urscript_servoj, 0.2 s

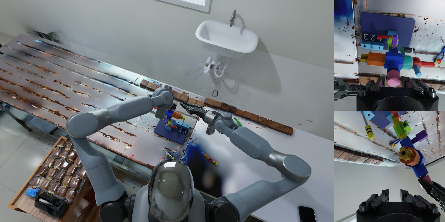R joints -133 -30 99 107 -61 9 0, 601 -51 252, 63 71 -31, -60 70 39, 23. L joints 106 66 -91 -94 6 -35 55, 567 22 257, 47 -12 -87, 25 97 1, 34. Camera -125 12 1229, 56 2 -83, 7 -100 2
servoj([-2.3172, -0.5264, 1.7243, 1.8725, -1.0690, 0.1645, -0.0007]) # right
rq_move(198) # right
servoj([1.8468, 1.1449, -1.5933, -1.6375, 0.1042, -0.6047, 0.9515]) # left
rq_move(171) # left

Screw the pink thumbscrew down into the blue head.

rq_move(196) # right
servoj([1.8470, 1.1454, -1.5932, -1.6362, 0.1044, -0.6053, 0.9514]) # left
rq_move(222) # left
